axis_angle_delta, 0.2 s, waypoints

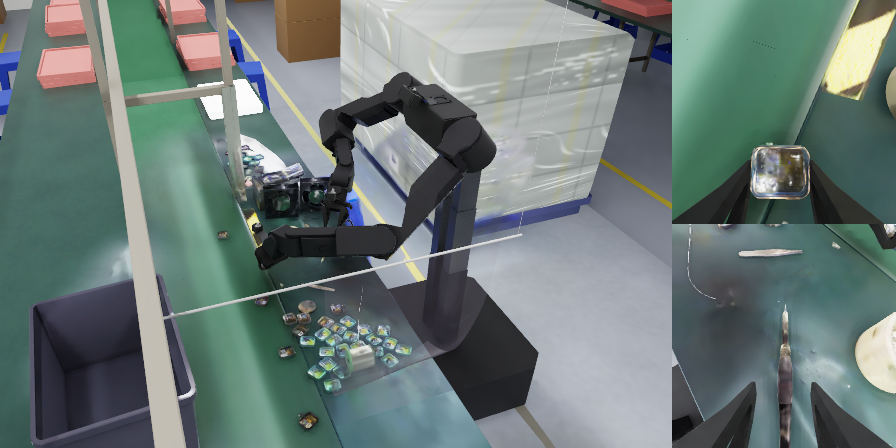R 318 -73 79, 42 55 -72, 80 -60 0, 41. L 568 7 49, 21 -44 -87, -91 -41 -1, 42. Camera 869 1485 1225, -28 -78 -56, -94 34 0

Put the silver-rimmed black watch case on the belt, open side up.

right gripper: 4.2
left position: 1.3 0.5 0.2; rotation: -0.09 0.00 1.00 12.5; gripper: 3.0
